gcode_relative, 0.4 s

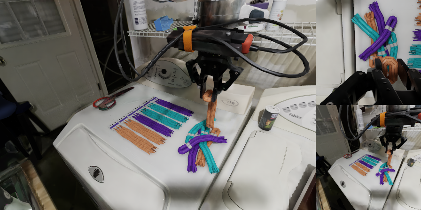R 547 -339 216, 1 1 -100, -4 100 1, 31. Camera 194 -488 446, 59 58 -57, 66 -75 -8

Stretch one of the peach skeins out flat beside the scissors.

G91 G1 X0.1 Y0.4 Z-1.0 A0.0 B0.0 C0.0 S0.0
